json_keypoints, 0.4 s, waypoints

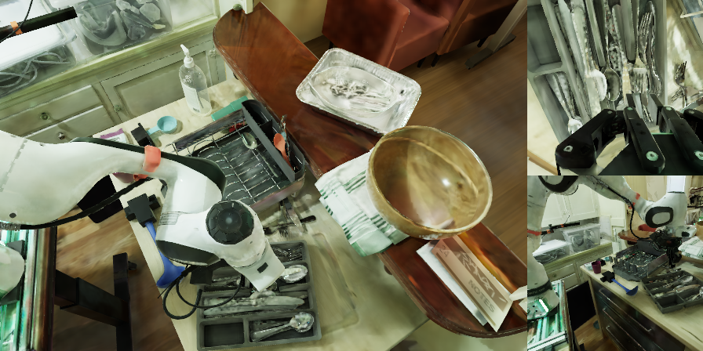R 675 -182 157, 10 8 -99, 34 93 11, 21. Camera 636 -406 960, 13 49 -86, 97 -25 1
{"arm": {"points": [662.8, -191.8, 275.9, 667.9, -201.3, 154.6, 681.9, -163.0, 159.1]}}

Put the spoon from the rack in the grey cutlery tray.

{"arm": {"points": [643.4, -39.0, 293.6, 671.9, -25.7, 176.0, 698.5, 0.8, 192.6]}}
